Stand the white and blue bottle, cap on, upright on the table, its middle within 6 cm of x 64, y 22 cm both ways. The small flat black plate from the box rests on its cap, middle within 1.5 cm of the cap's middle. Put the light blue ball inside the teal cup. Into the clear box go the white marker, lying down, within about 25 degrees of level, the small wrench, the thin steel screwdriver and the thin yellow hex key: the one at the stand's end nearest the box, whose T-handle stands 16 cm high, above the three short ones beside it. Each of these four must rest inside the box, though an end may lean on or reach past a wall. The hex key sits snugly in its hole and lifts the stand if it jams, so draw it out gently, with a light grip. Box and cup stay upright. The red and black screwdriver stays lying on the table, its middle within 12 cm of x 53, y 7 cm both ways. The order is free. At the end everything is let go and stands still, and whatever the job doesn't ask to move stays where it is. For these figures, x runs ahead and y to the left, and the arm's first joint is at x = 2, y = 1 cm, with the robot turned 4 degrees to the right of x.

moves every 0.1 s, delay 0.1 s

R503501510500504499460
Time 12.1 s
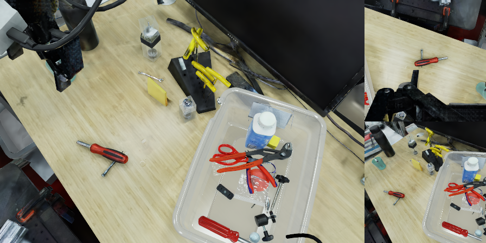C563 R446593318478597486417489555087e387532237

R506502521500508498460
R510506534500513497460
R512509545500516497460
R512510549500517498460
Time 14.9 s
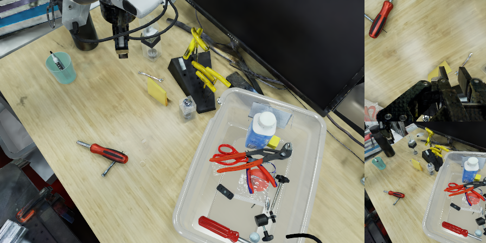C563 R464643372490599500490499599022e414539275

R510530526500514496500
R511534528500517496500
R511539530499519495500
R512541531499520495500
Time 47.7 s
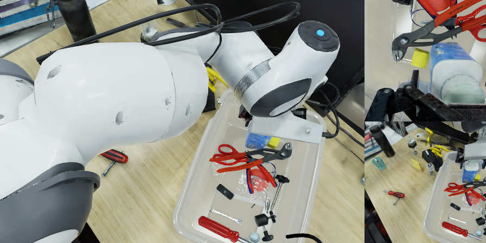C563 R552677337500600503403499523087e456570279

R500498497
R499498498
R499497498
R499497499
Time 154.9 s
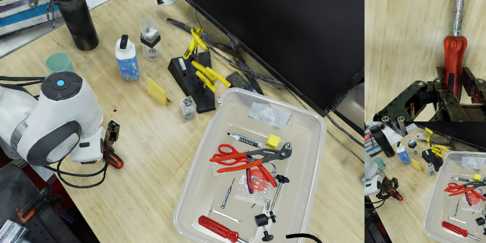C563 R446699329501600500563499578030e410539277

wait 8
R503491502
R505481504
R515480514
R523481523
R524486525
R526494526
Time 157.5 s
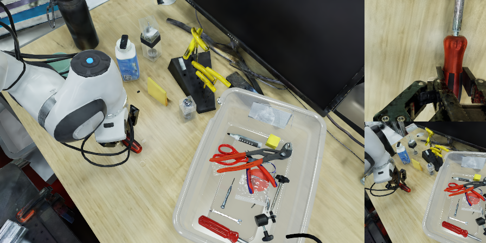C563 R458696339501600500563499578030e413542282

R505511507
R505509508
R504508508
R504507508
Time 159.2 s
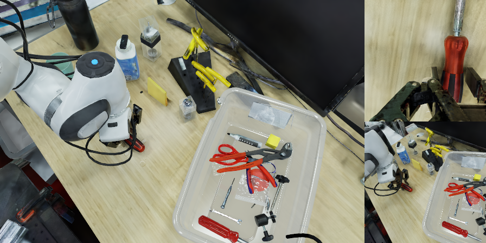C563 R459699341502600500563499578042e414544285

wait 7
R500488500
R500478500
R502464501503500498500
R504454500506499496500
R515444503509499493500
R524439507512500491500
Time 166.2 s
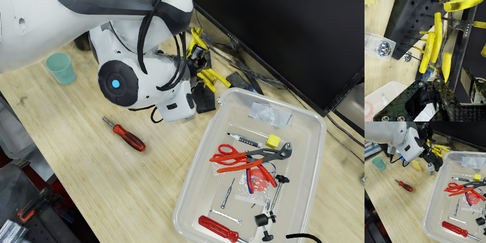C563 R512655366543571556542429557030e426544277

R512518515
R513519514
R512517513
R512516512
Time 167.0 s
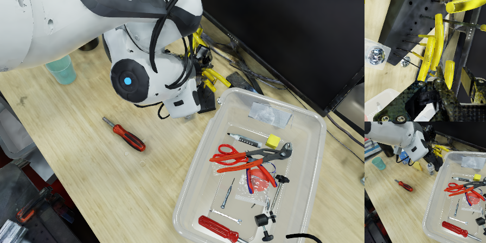C563 R515660371543571556542429557030e429549282

R509513509
R508512507
R507510505
R506508505
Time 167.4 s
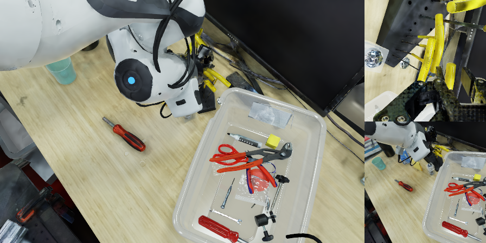C563 R516662372543571556542430557030e430550284

R505507504
R505507504
R504507503
R503506502
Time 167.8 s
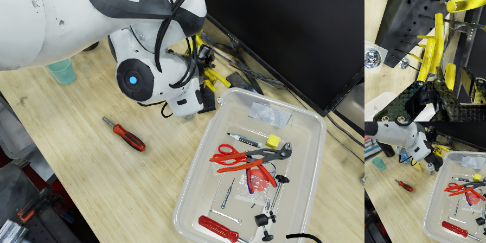C563 R517662373543571556542429557030e431551284

R502504501
hold
hold
R500498499
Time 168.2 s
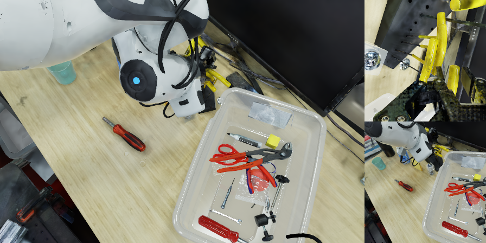C563 R518664374543571556542430558030e432552285

R499498499
R499498498
R499498498
R499498498
R499499498
R499499498
R499499498
R499499498
R499499498
R499498499
R499498499
R499498499
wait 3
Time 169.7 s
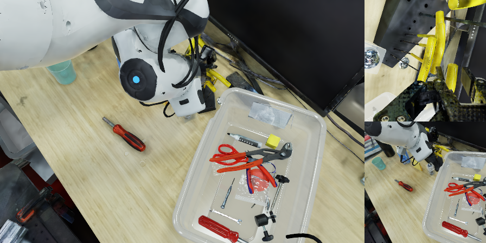C563 R518663374543571556542430557030e432552285

R498501499
R498501500
hold
hold
hold
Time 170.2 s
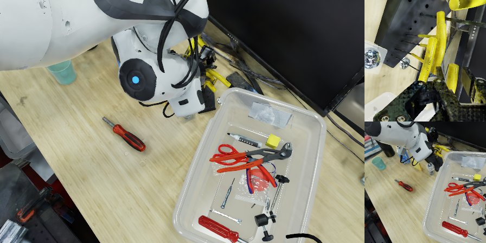C563 R518664373543571556542430558030e432552285

hold
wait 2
R500500500500500500482
R500500500500500500482
R500500500500500500486
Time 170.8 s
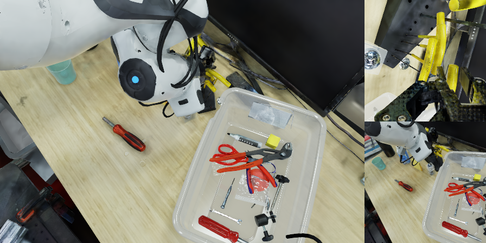C563 R517664374543571556542430558022e432552285

R500500500500500500495
hold
hold
hold
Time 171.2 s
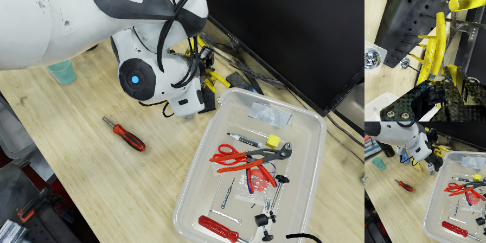C563 R517663374543571556542430558013e431552285

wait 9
R499500501499500499500
R498500501498500498500
R497500502498500497500
R497500502
R498499501
R500498501
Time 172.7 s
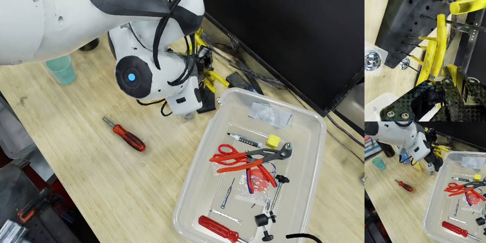C563 R516664374544571555541430559013e430552287

R501497500
R502495500
R502493500
R502492500
R503490500
R503488501
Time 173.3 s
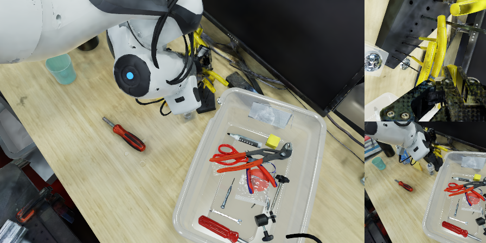C563 R516663374544572554541430559013e429552287

R504487501
R505485501
R505485501
R505487501
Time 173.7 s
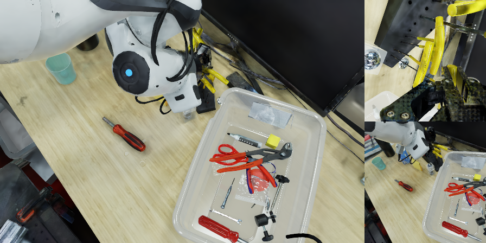C563 R516662374544572554540430560013e430551286

R504491500
R503495500
R502497500
R502498500
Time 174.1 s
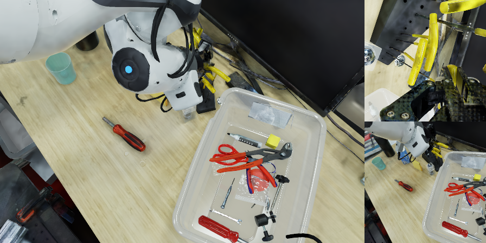C563 R517659374545571554539430559013e430550285

R502498500
R502498500
R502499500
R502499501
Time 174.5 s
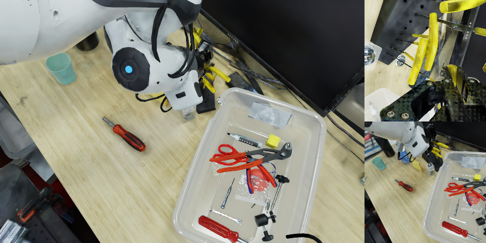C563 R517659374544571554540430559013e430550284

hold
hold
hold
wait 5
R500501500500500500486
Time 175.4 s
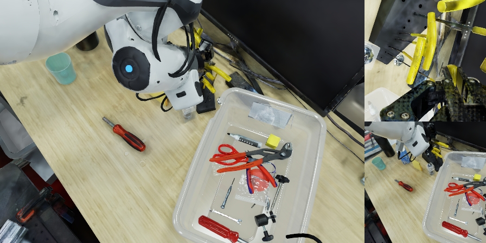C563 R517658374545571554540430559013e430550284

R500501500500500500486
R500501500500500500487
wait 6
R503494499501496500490
R505487498502492500490
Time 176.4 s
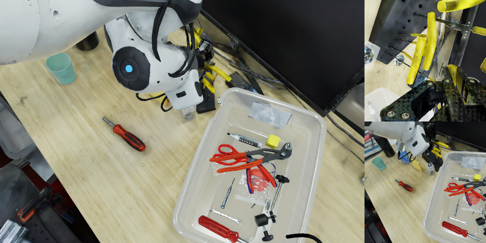C563 R517658374545571555539430559013e431550283

R508476495503486500490
R509468491504482501490
R505463490506478502490
R498461487505476503490
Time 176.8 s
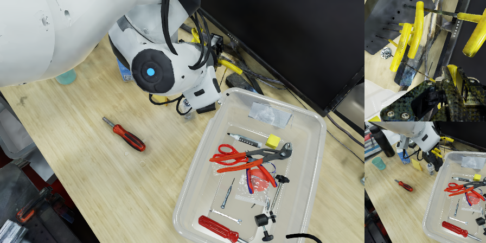C563 R524652375539568562530427562013e434549277

R493460486505476503490
R490460486504476502490
R489452486500479503490
R489445485496483503490
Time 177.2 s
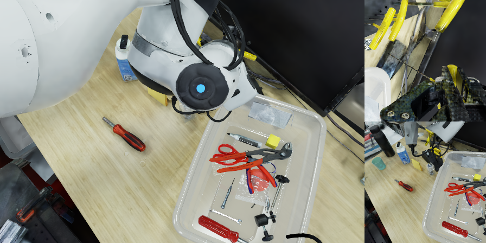C563 R528639372524564573515423562013e432544268

R489441481490487504490
R488440478486490505490
R491463468480494506490
R494486459476498506490
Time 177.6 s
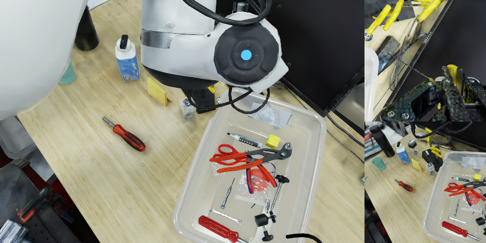C563 R528622368514570570507429570013e427540264

R496514457475501506490
R497531458476502506490
R496533466481501506490
R496536468480501506490
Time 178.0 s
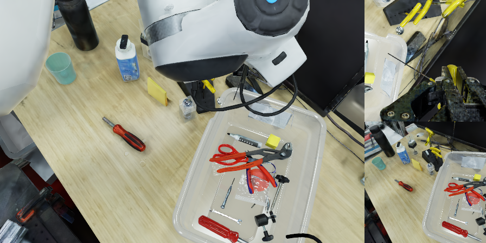C563 R529622356512584553510446583013e424539262

R498540467478501506490
R498535473480501506490
R500536473481502505490
R501537472481502505490
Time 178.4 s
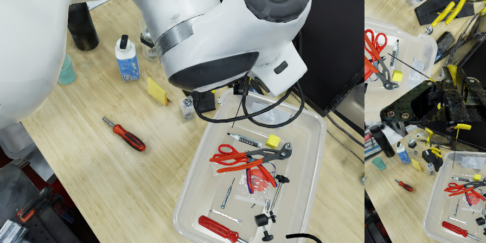C563 R529631348509592538512461591013e427540263

R502539469480502505490
R502542468479502505490
R503543468479502505490
R503543469479502505490
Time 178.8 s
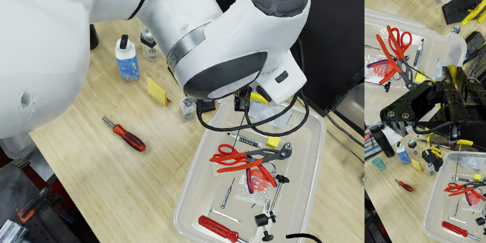C563 R531642340507597521514478596013e431542265

R503544469478503504490
R504545470477503504490
R503541473478503504490
R503542475479503504490
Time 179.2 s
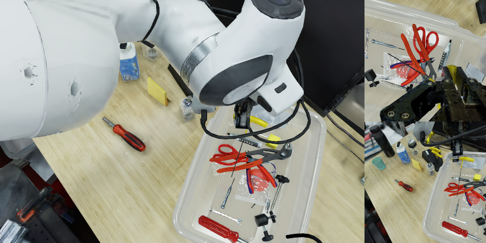C563 R531654332504600503516496599013e436546269

R504543475479503503490
R504543474479502503490
R504545476478502503490
R504544479479503503490
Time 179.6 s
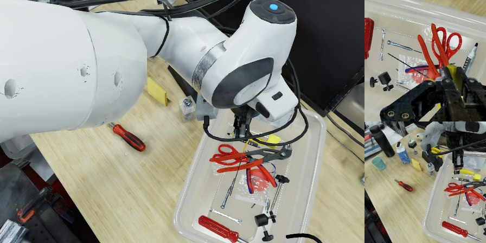C563 R532667326501599486517513598013e442553274

R504540482481503502490
R504535486482502502490
R503528487484502501490
R503522489486502501490
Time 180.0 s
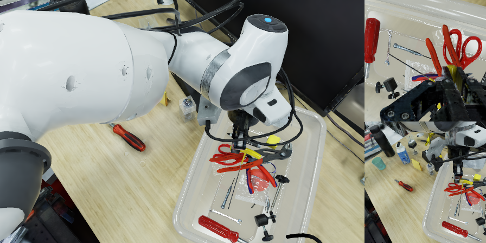C563 R532680323498596471518529594013e447561281

R502515489488502501490
R502511489489502501490
R502508489491502500490
R501508490491502500490
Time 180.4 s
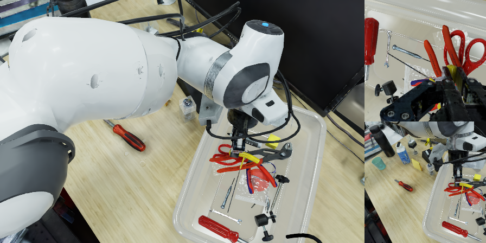C563 R533685323497594466518534592013e449566284

R500506490492501500490
R500506490493501500490
R500507490493501500490
R500507489494501500490
